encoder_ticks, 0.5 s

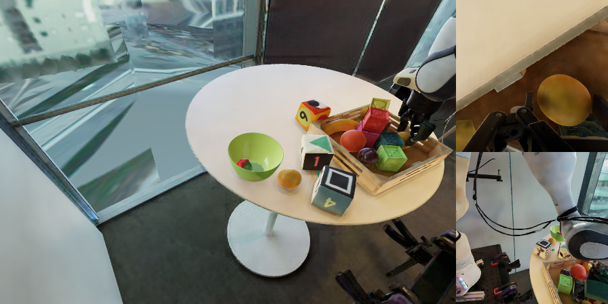R joints -20 24 -14 -127 -6 149 -74, 443 -331 46, -9 -13 -99, -74 67 -2, 66. Camera 321 435 509, 58 -39 -71, -56 -83 1
1817,2326,1887,609,1976,3749,1207,66

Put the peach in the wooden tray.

1849,2147,1905,572,1975,3602,1228,81
